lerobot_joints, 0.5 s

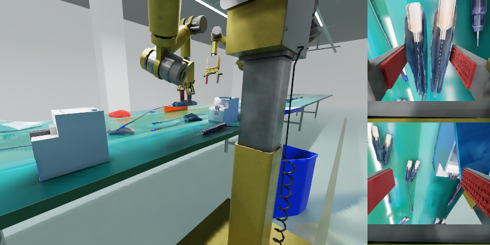R joints -32 75 -119 78 59 -122 -60, 505 -361 274, -12 25 -96, -98 -17 8, 82. L joints -123 -109 158 -98 -21 116 21, 382 32 167, 14 -13 -98, -97 19 -16, 57. Camera -217 619 239, 71 -67 -22, -69 -72 0
{"right_j1.pos": -31.8, "right_j2.pos": 75.1, "right_j3.pos": -119.3, "right_j4.pos": 78.3, "right_j5.pos": 58.6, "right_j6.pos": -121.5, "right_j7.pos": -59.6, "right_grip.pos": 98, "left_j1.pos": -122.9, "left_j2.pos": -109.1, "left_j3.pos": 157.6, "left_j4.pos": -98.3, "left_j5.pos": -21.0, "left_j6.pos": 116.2, "left_j7.pos": 21.0, "left_grip.pos": 68}

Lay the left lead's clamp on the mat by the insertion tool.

{"right_j1.pos": -32.2, "right_j2.pos": 74.7, "right_j3.pos": -119.1, "right_j4.pos": 78.6, "right_j5.pos": 58.9, "right_j6.pos": -121.8, "right_j7.pos": -59.7, "right_grip.pos": 100, "left_j1.pos": -102.5, "left_j2.pos": -108.8, "left_j3.pos": 162.6, "left_j4.pos": -93.8, "left_j5.pos": -0.7, "left_j6.pos": 107.1, "left_j7.pos": 26.6, "left_grip.pos": 35}
